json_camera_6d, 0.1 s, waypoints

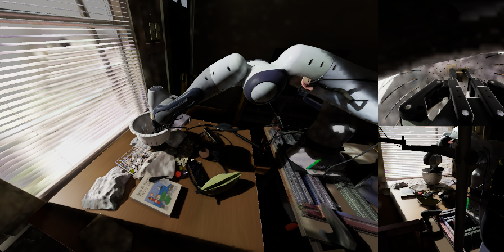R -203 73 796, -12 75 65, -27 60 -75, 17. Camera 601, 1 -78 -63
{"arm": {"position": [-0.203, 0.073, 0.796], "rotation": [0.955, 0.264, -0.135, -0.272, 0.602, -0.751], "gripper": 0.017}}

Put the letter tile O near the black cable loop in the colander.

{"arm": {"position": [-0.202, 0.073, 0.797], "rotation": [0.955, 0.266, -0.132, -0.272, 0.605, -0.748], "gripper": 0.057}}
